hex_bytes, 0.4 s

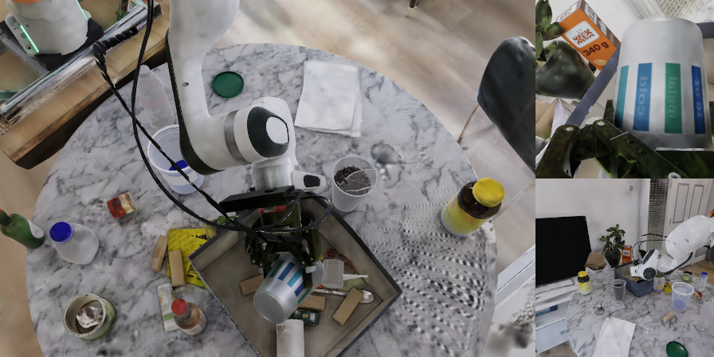R 40 772 171, 11 34 -93, -78 61 13, 82. Camera 897, 0 89 45, 100 0 0

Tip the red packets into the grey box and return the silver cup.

93E6D06EF7F3804B9A121
